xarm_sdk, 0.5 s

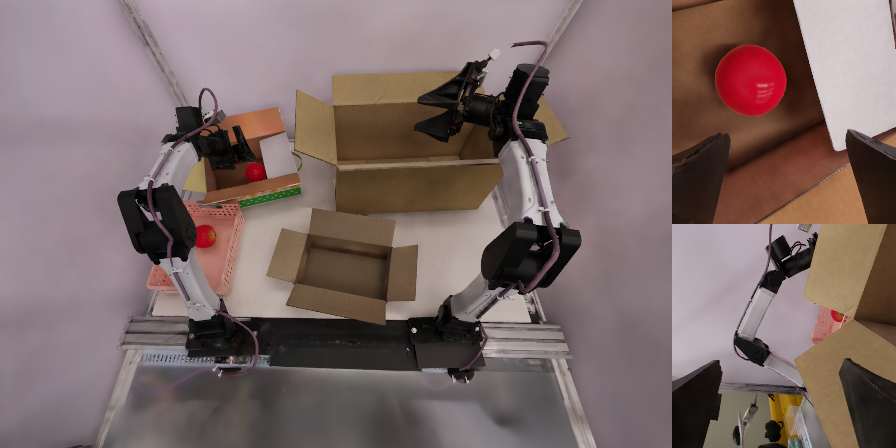R 396 -207 420, 44 90 -6, 23 -18 -96, 87. L 513 290 162, 65 -34 -68, -4 -91 41, 87. Camera -128 -5 838, 50 -1 -87, -2 -100 -1
right.set_servo_cartesian([396.4, -206.9, 420.1, -93.7, -16.6, -25.1])
right.set_gripper_position(850)
left.set_servo_cartesian([513.2, 289.5, 161.5, 148.6, -37.2, 17.6])
left.set_gripper_position(850)

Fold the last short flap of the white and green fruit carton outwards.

right.set_servo_cartesian([396.4, -206.9, 420.0, -93.7, -16.6, -25.1])
right.set_gripper_position(847)
left.set_servo_cartesian([517.3, 245.3, 146.1, 124.3, -27.9, 26.4])
